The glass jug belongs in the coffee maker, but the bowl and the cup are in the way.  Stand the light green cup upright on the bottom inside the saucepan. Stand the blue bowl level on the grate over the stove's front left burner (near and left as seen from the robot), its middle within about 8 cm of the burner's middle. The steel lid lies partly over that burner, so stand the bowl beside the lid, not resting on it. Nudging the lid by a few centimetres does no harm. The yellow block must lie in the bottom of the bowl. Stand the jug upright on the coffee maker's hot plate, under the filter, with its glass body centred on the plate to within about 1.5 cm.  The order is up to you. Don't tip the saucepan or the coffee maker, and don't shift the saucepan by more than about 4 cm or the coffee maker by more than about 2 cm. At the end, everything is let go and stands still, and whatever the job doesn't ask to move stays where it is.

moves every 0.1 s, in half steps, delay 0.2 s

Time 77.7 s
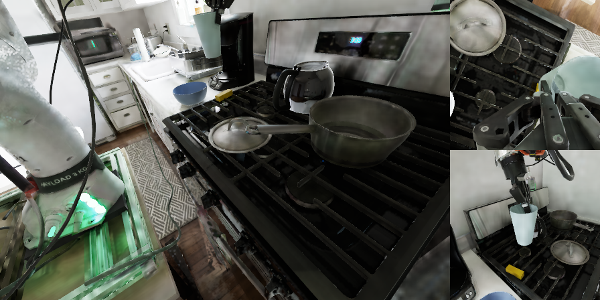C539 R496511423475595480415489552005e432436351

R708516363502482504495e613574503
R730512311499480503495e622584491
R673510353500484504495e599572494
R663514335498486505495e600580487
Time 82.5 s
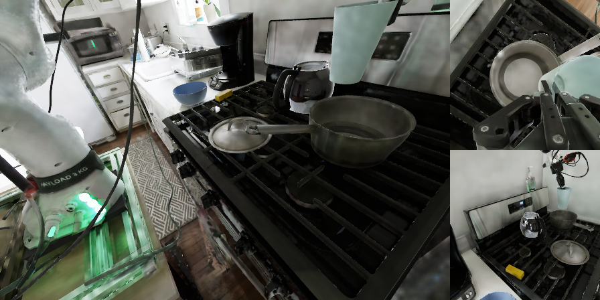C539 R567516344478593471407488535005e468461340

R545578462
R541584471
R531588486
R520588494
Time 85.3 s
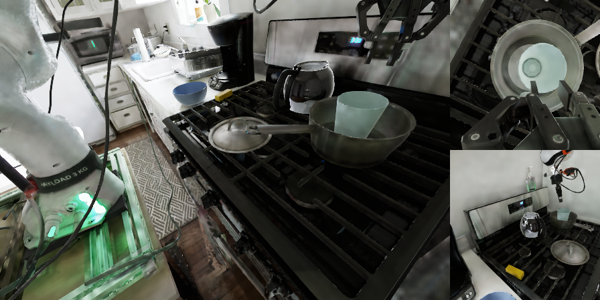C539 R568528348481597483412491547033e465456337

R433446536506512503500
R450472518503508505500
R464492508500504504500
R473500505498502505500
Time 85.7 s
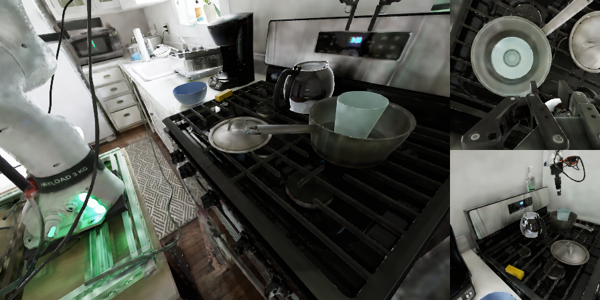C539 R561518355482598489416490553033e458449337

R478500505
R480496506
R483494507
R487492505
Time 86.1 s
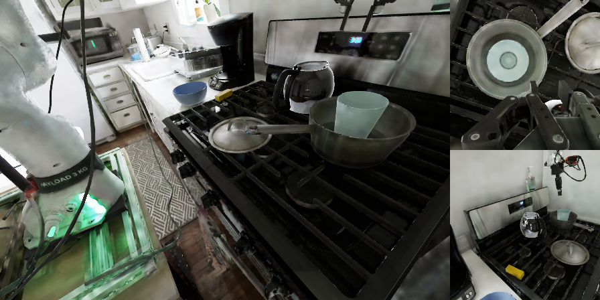C539 R559518355480597489417489554033e456447337

R490492503
R496496500
hold
hold
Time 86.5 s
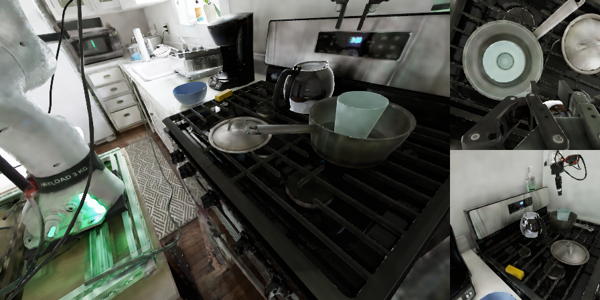C539 R557517356480597488417489554033e455446337

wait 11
R499508519e502502504
R486528571e498502517
R460558646502498499500e493502538
R424592730502496499500e485500560
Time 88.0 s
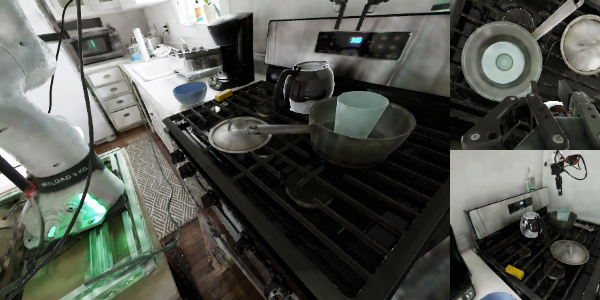C539 R556518356479597489417488554033e455446338

R434578690e484498550
R395596722e476498561
R351608746499498498500e465494566
R378584686e469492548
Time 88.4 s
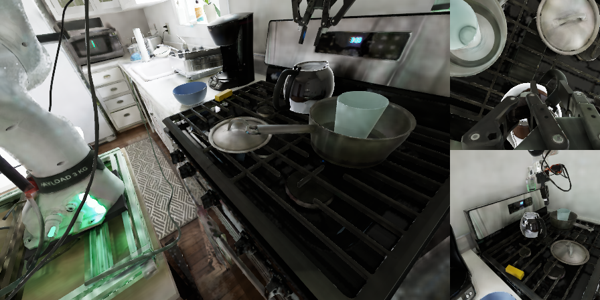C539 R547528385477597489416486553033e454447345

R325598710499498498500e459492558
R278608717499498498500e451490561
R324582658e459490542
R283588658496498497500e450490547
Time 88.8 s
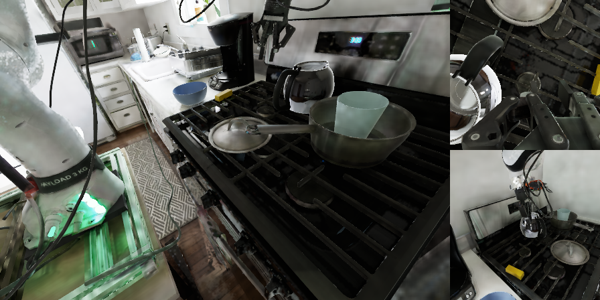C539 R524543419476596488416485552033e450448355

R265586638e447490545
R324562595e459488529
R314562580499500498500e456490528
R335550557499500498500e459490522
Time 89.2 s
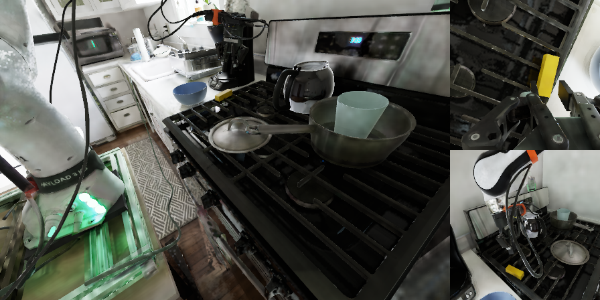C539 R490556445475596486415485551033e444448363

R369538539e467490515
R417524522e478490505
R464510508
R493500499
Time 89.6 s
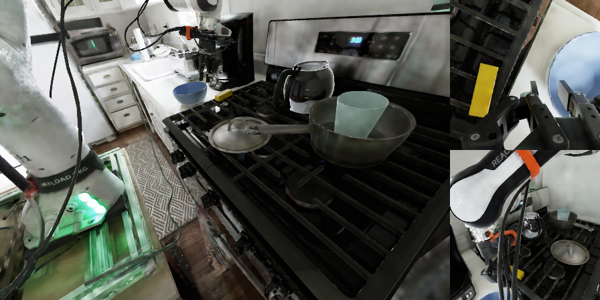C539 R465564455474595483415486551033e439448368

R503496496
R503496496
hold
R498496496
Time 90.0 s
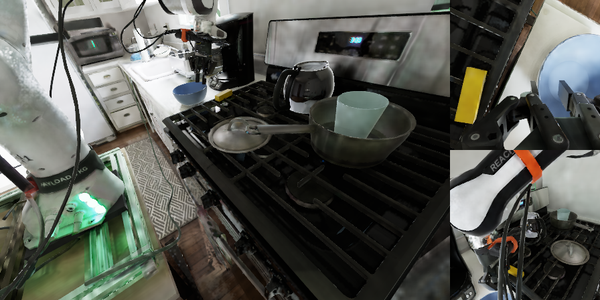C539 R463565456474595483415486551033e438448368

R497494495
R495494496
R498494496
hold
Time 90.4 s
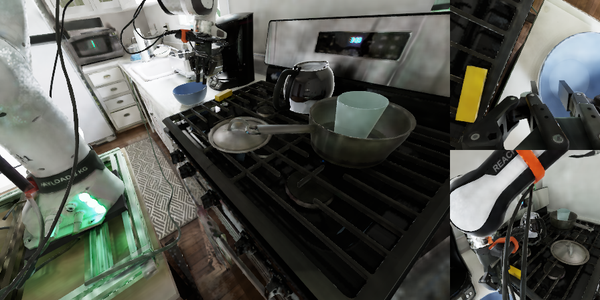C539 R463565456475596485415486551033e438447368

hold
hold
R503504501
R501504502
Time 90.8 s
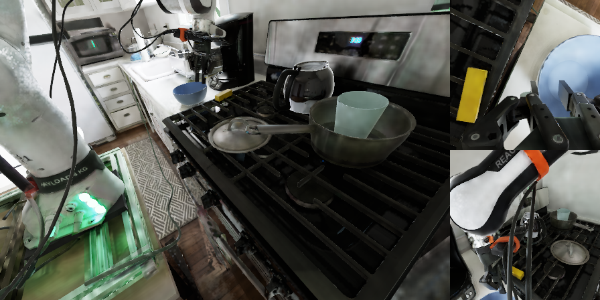C539 R462564455476596485415486551033e437446367

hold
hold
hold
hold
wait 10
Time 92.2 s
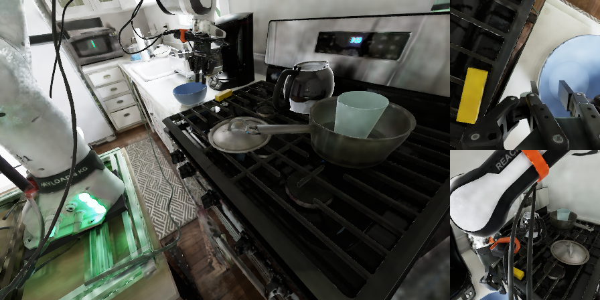C539 R462565455476596485415486551033e437446367

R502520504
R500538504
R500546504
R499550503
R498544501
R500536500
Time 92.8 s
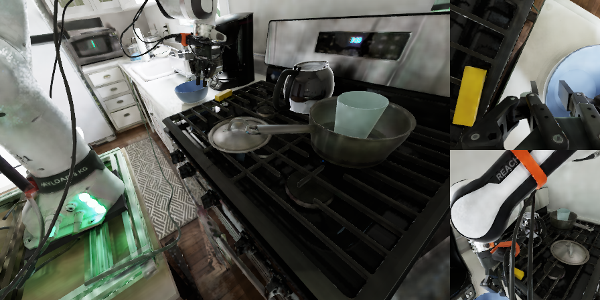C539 R463569456476596485415486551033e439448368

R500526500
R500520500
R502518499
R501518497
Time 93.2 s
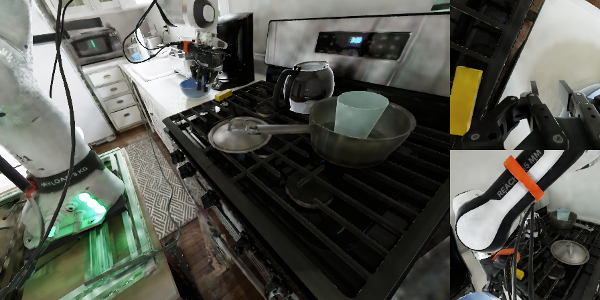C539 R462575456475596485415486551033e441450370

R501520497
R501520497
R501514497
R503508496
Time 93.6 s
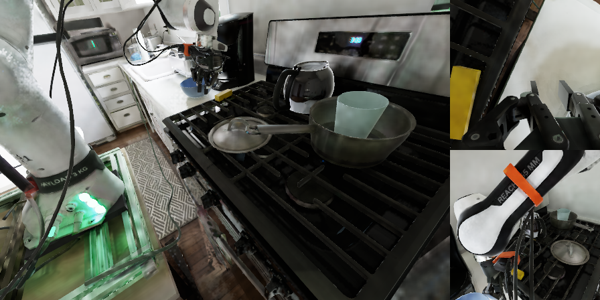C539 R462577456475596485415485551033e441452371

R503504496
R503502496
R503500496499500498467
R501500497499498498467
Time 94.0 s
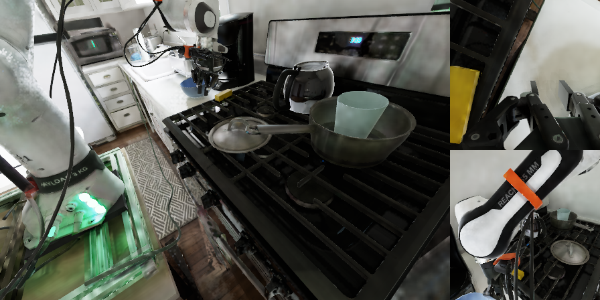C539 R462578456475596485415485551033e442452371

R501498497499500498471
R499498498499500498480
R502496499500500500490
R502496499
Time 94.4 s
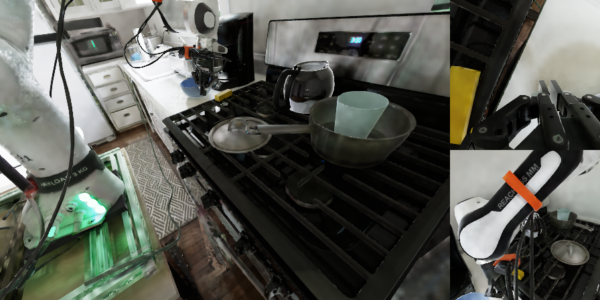C539 R462579456475596485415486551006e441452372

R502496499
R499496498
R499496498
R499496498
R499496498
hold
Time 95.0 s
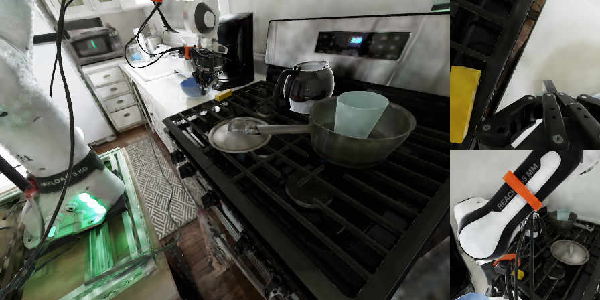C539 R463579456476596485415487551000e441452372

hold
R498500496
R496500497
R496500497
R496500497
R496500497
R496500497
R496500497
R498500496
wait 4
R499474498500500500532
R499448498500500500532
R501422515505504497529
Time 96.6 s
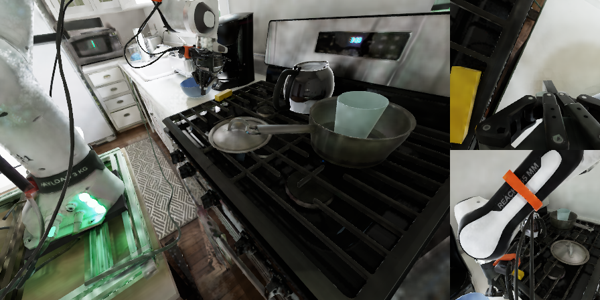C539 R463579456476596485415487551002e441452371

R505404531511510492520
R510424552518518488511
R509452559521524484500
R507484551517522486500
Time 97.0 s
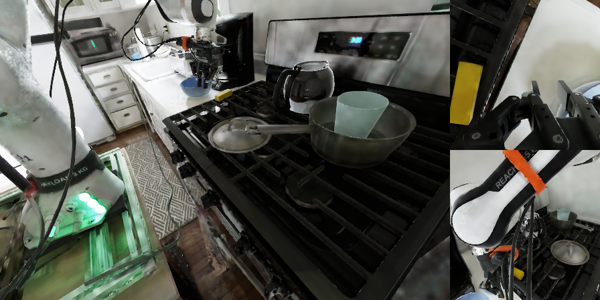C539 R463569459477597489416486553031e438448369

R505504547517522486500
R504512546516520487500
R504510546516518487500
R503506544514516488500
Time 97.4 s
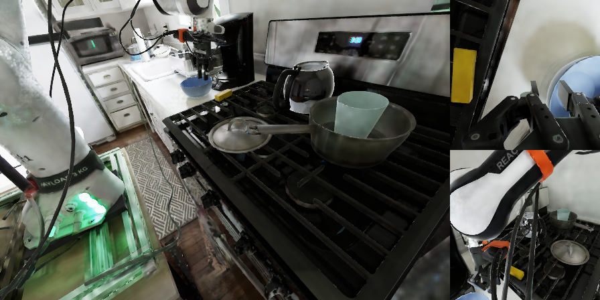C539 R465564465482598499420486559032e436445367

R503504535509514488500
R504502529509512488500
R508504528509512488500
R510504527509510486500
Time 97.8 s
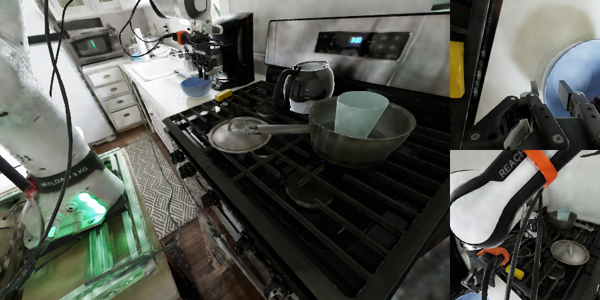C539 R465564470485599506424485563032e435445367

R511504526507510487500
R511502524507510487500
R508502519505508488500
R508504514503506489500
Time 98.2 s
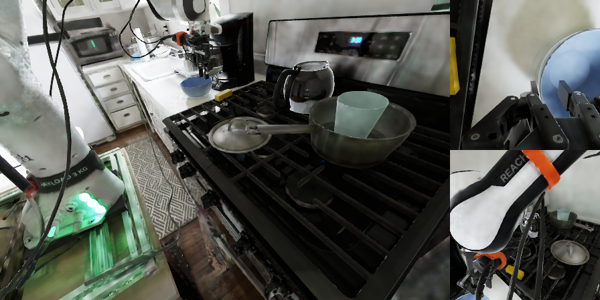C539 R465564473488599510426485566032e435445368

R507504510502504492500
R508504507502502492500
R508502507502502492500
R508502507501502493500
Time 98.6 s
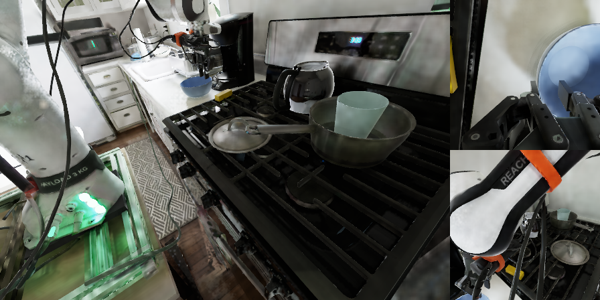C539 R465565474489599511427485567032e434445368

R504502507502502495500
R501502506
hold
hold
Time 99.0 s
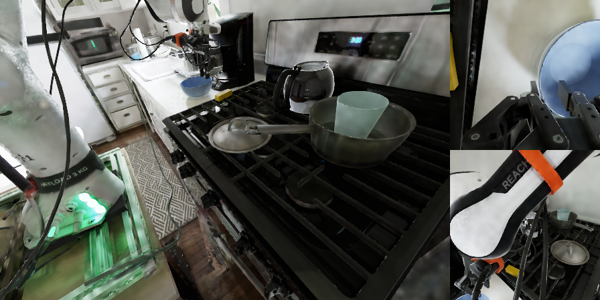C539 R466565475492599512427486567032e434445368

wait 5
R500522500
R500540500
R501548502
R501552506
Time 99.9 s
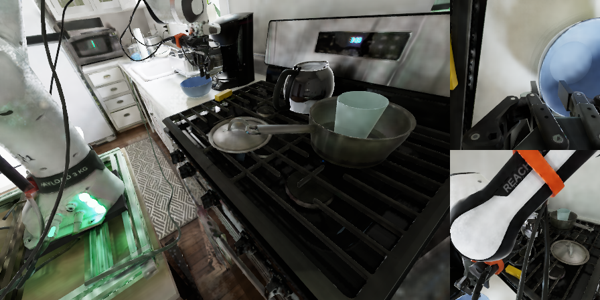C539 R466566475493599512427487567032e434446369

R500552509
R499546512
R499538512
R499534512
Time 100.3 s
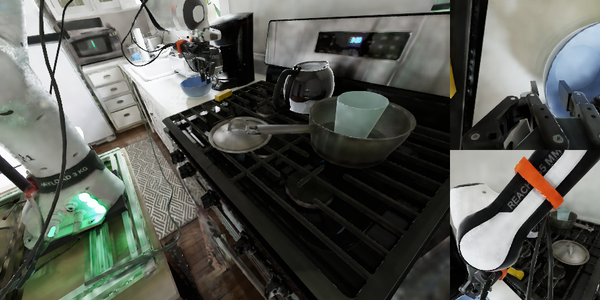C539 R466571474493599512427487567032e435447370

R501530511
R501530511
R501532511
R501530511
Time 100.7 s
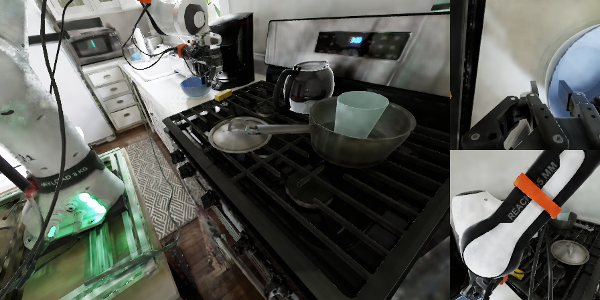C539 R466575474493599512427487567032e436449371

R501526511
R501520511
R501514511
R501512511
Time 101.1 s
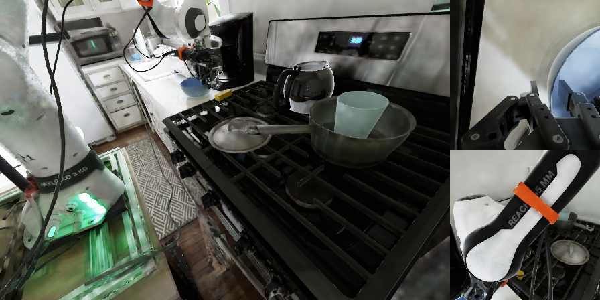C539 R466577474493599512427487567032e437449372

R501512511500500500468
R501510511500500500468
R503508510500500500471
R503504510500500500481
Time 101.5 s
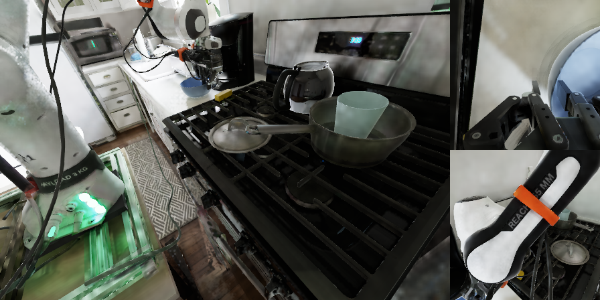C539 R465578474493599512427487567024e437450372

R504502507500500500490
R503502501498500501494
R501502497498500501494
R500502496498500501494
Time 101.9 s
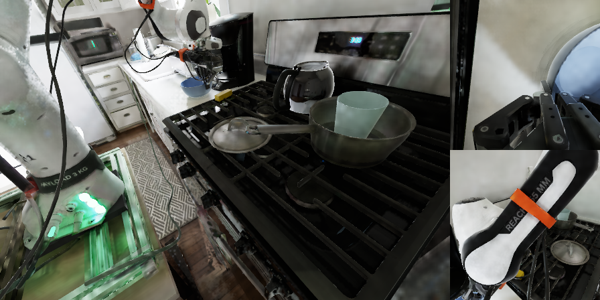C539 R466578475493599512427487567006e437451373

R500504496
R500502496
R500502496
R500502496
R500474496
R501444497
R504406486
R505370475
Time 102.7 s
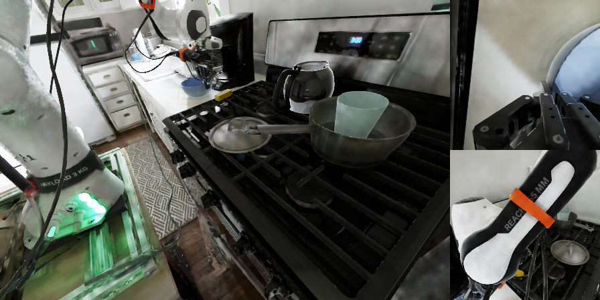C539 R466578476493599512427487567006e437451373

R507372449
R508388426
R506424406
R505454391
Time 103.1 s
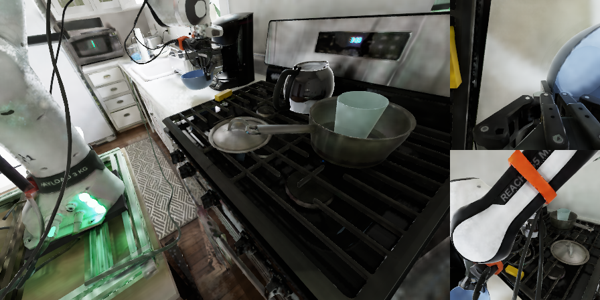C539 R469566474494599511428488568005e435446369

R503472387
R503478387
R503478392
R505476395506498499495
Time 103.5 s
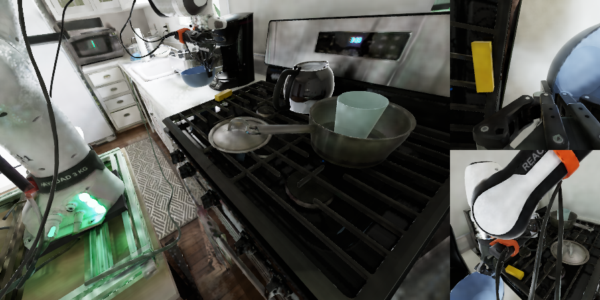C539 R473561461493599509428489569005e432440361

R507476399508498498495
R509476398508498498495
R510476397509498495495
R513478398509498495495
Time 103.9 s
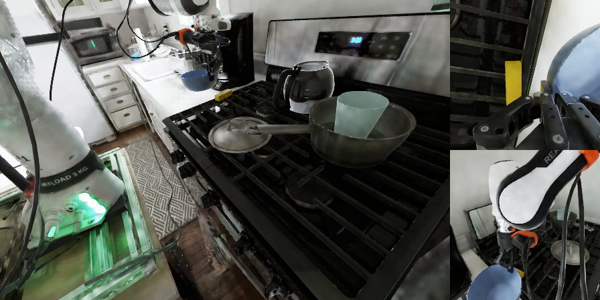C539 R476561445491599508428488569005e428435354

R513478398509498495495
R515478397509498495495
R515478397508498494495
R517480396508498494495
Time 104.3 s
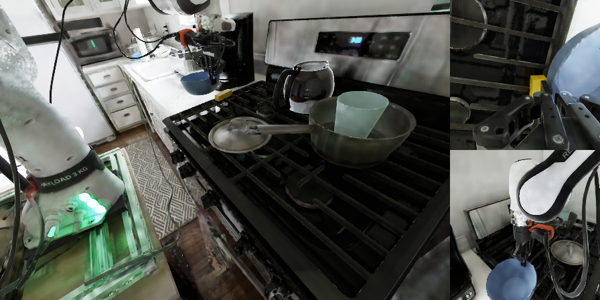C539 R479561434490599509428487569005e425432349

R516480398508498494495
R516482398508498494495
R516482398508498494495
R516482398506498494495
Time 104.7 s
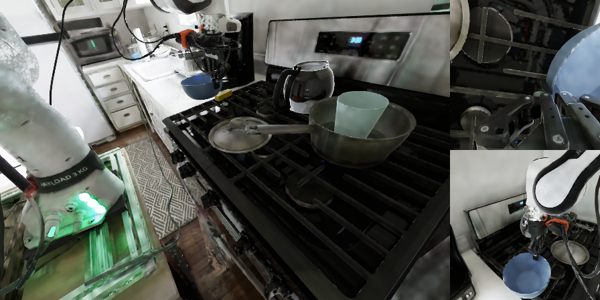C539 R483560420490599509428487568005e421430344

R517482400506498494495
R517482400506498494495
R515492401506498494495
R513498409506500494495
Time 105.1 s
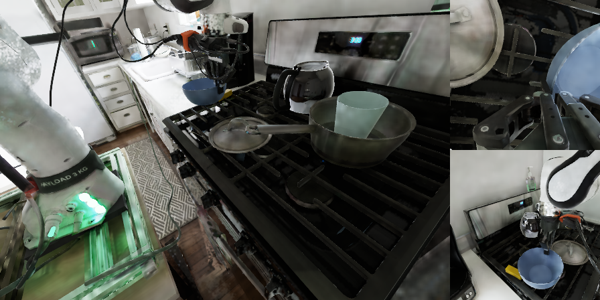C539 R487560406490599509428487568005e417428339

R504500432506500494495
R501508452508498494495
R499514464507498492495
R498510476507498492495
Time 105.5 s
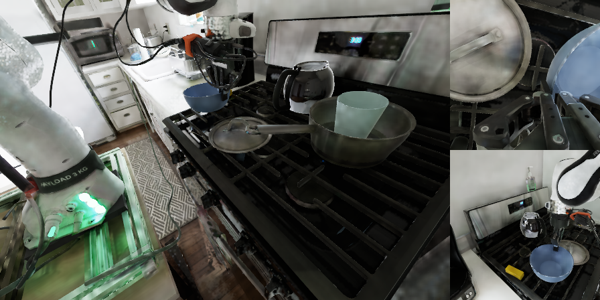C539 R490562394490599509428486568005e416427337

R499514480505500493495
R501516486506500494495
R503518489506500494495
R504514491506500494495
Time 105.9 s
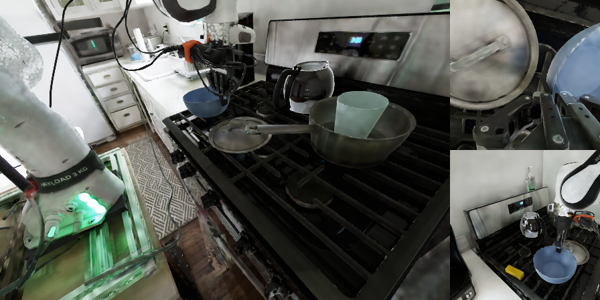C539 R489564391490599509428487568005e416427337

R505514493506500494495
R503514494506498494495
R503516494506498494495
R503516494506500494495
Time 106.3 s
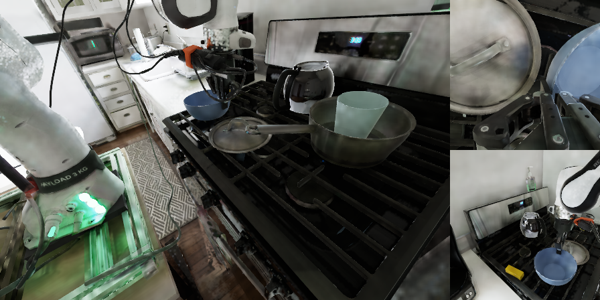C539 R489567391490599509428487568005e418428337

R503514494506500494495
R503508494506500494495
R503508494506500494495
R502508495506500494495
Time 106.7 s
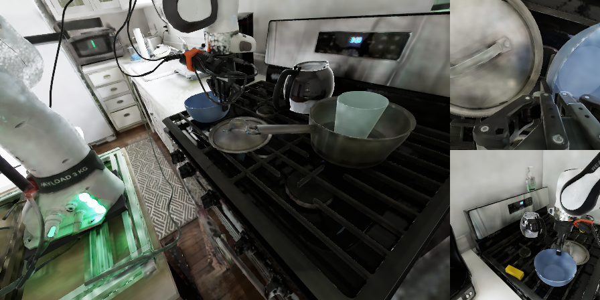C539 R489569391490599509428487568005e419428338

R502508495504500495495
R501508493504500495495
R501506493
R501504493
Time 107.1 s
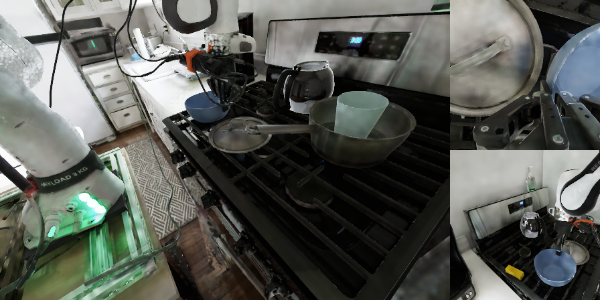C539 R490569391491599510428486568005e419428338

R499504494
R500502496
R500502496
R500502496501500497527
R500502496501500497527
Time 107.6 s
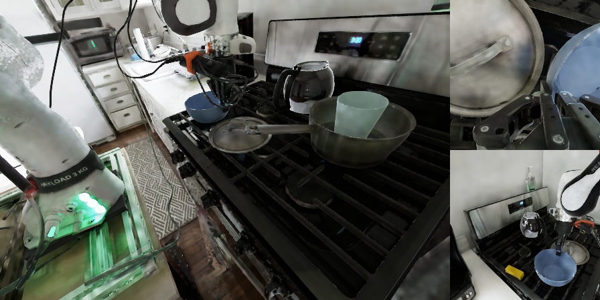C539 R490570391491599511428486568006e419428338

R500500496501500497525
R499496498501500497516
R500462504502498499507
R498432505
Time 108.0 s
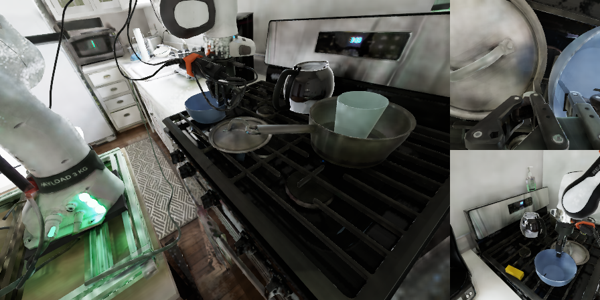C539 R490571389493599511428487568033e419428338

R497416529499500498521
R493408549497502499521
R489432572494504501518
R486458585491504500509
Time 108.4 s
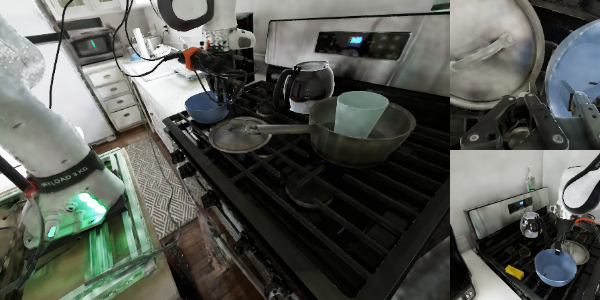C539 R491565392494599512427488567040e416427337

R487482589489506501500
R488496593489506501500
R491506598488506504500
R497508599488506504500
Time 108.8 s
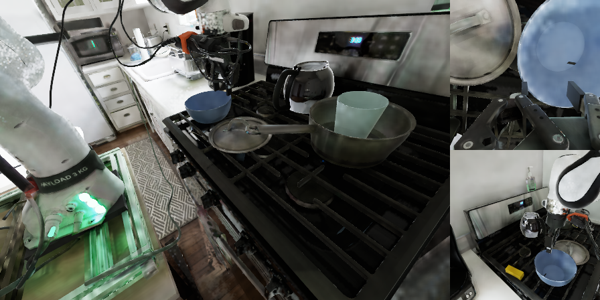C539 R489559403497599511427490568054e414427338

R498510601488506504500
R499510600488508502500
R499508600488508502500
R500508598488508502500
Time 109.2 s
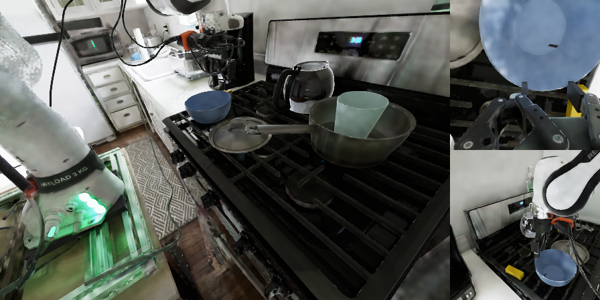C539 R488560417499600509428493569054e420429343

R501506570489506501500
R502504563489506501500
R503504555489506501500
R503502553488506499500
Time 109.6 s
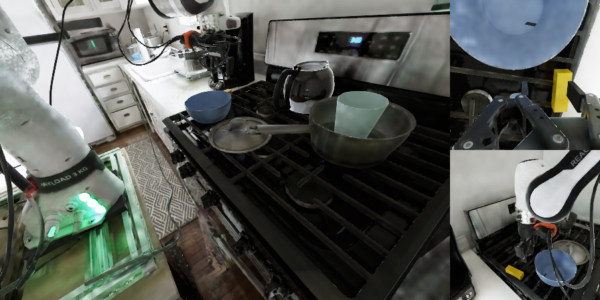C539 R487561431499600507430495571054e426433349

R501502545489504501500
R502502538489504501500
R503502530489504501500
R503500526488504499500
